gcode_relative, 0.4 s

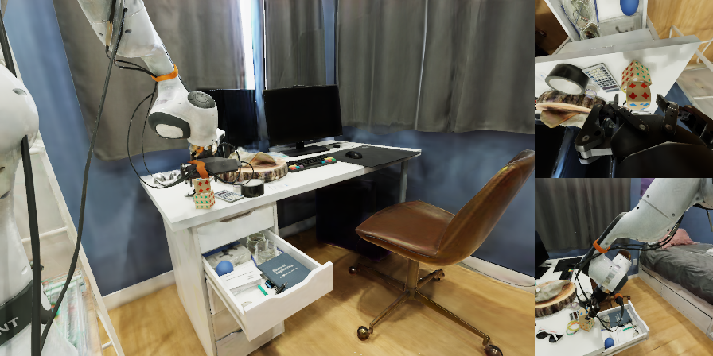R 470 460 95, 15 56 -81, -97 24 -1, 78. Camera 126 -392 357, 57 77 -28, 79 -61 -7

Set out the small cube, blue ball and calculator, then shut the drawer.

G91 G1 X28.5 Y15.2 Z27.6 A-7.6 B0.8 C3.8 S77.2
